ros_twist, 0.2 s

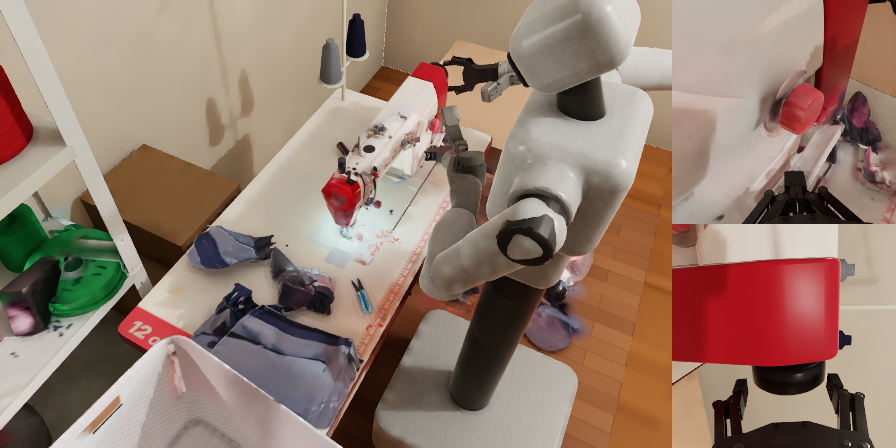R 358 -488 186, 94 16 -29, 29 -1 96, 71. L 320 -316 66, 58 -66 -48, -75 -66 1, 0. Camera 0 828 1080, 32 -57 -75, -88 -48 -1

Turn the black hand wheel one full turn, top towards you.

right_twist: {linear: {x: 0.012, y: -0.001, z: 0.030}, angular: {x: 0.00, y: 0.77, z: 0.01}}
right_gripper: {position: 0.072}
left_twist: {linear: {x: 0.000, y: 0.000, z: 0.000}, angular: {x: 0.00, y: 0.00, z: 0.00}}
left_gripper: {position: 0.000}
